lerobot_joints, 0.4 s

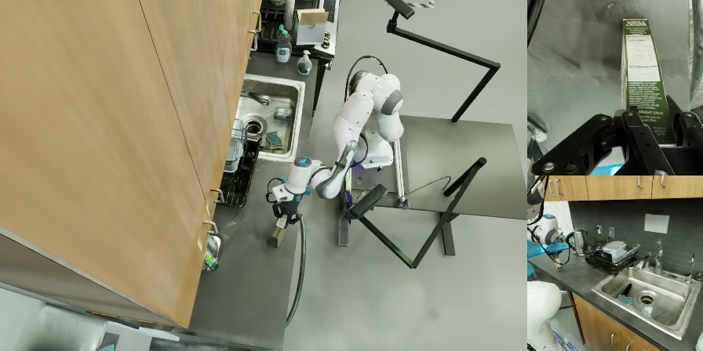R joints 31 12 17 -126 23 162 -38, 437 490 259, 17 43 -88, -91 42 3, 29. Camera 508 1063 1856, 1 -45 -89, -100 -4 1
{"j1.pos": 31.0, "j2.pos": 11.5, "j3.pos": 17.1, "j4.pos": -125.9, "j5.pos": 22.7, "j6.pos": 162.4, "j7.pos": -38.4, "grip.pos": 32}

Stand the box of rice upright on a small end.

{"j1.pos": 31.6, "j2.pos": 10.5, "j3.pos": 16.1, "j4.pos": -126.0, "j5.pos": 20.8, "j6.pos": 162.9, "j7.pos": -37.4, "grip.pos": 0}
